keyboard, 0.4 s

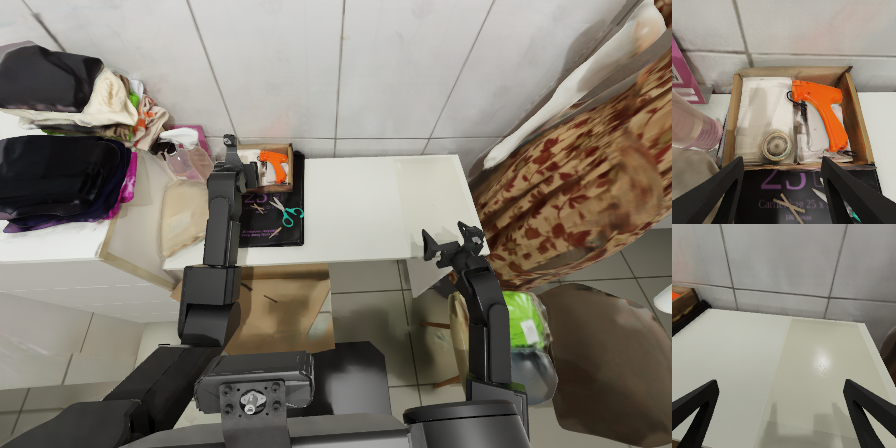R 294 645 314, -23 24 94, 97 0 24, 99. L -252 652 504, -4 65 76, 100 1 5, 59. Camera 816, 2 89 45, 100 -2 0

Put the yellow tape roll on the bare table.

R> d3 r1 s1 q1 L> a1 f31 w26 k2
